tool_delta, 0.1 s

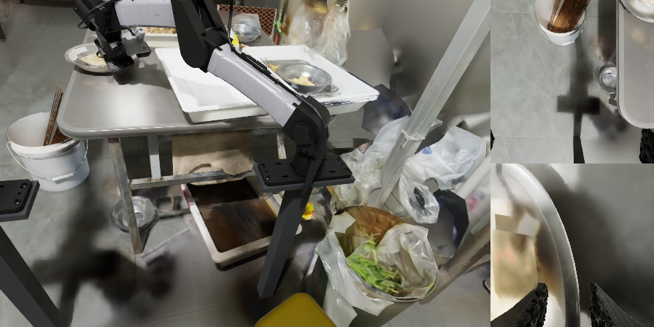R -342 398 872, -20 75 64, 59 61 -53, 31. L -537 114 576, -12 89 44, 97 0 25, 94. Camera 427, 8 64 76, 99 -12 0

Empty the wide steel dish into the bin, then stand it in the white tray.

R500499500501501501469 L500500500
